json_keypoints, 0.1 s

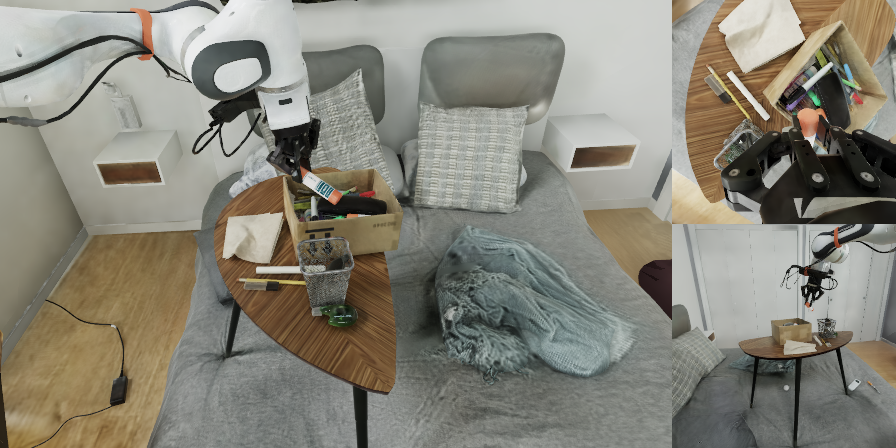R 771 -4 219, 21 17 -96, 86 45 26, 26. Camera 462 -728 652, 38 72 -58, 88 -47 0
{"arm": {"points": [746.2, -24.7, 334.3, 751.5, -13.9, 212.7, 790.5, 6.4, 224.8]}}

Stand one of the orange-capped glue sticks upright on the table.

{"arm": {"points": [707.2, -60.8, 335.6, 714.5, -27.2, 219.3, 746.9, -18.2, 229.2]}}
